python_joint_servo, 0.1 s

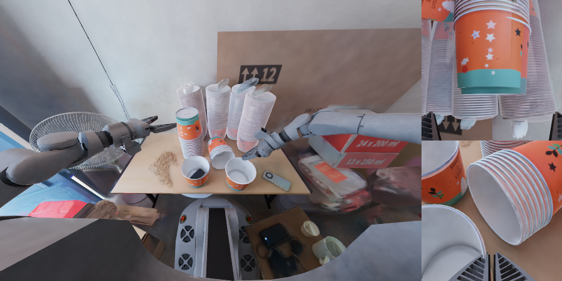R joints 8 -73 -103 -104 55 -24 38, 347 -162 158, 14 59 -79, 92 -38 -12, 4. L joints 115 54 -39 -133 120 -23 14, 383 258 392, 84 -48 -26, 50 87 1, 119. Base. Camera -110 22 708, 74 2 -67, 1 -100 -1
right.servo_j([0.134, -1.277, -1.801, -1.815, 0.956, -0.426, 0.659])
right.gripper.move(0.004)
left.servo_j([2.002, 0.947, -0.684, -2.321, 2.095, -0.405, 0.251])
left.gripper.move(0.119)
base.move(0.000, 0.000, 0.000)

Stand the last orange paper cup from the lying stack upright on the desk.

right.servo_j([0.145, -1.256, -1.799, -1.805, 0.961, -0.465, 0.659])
right.gripper.move(0.000)
left.gripper.move(0.120)
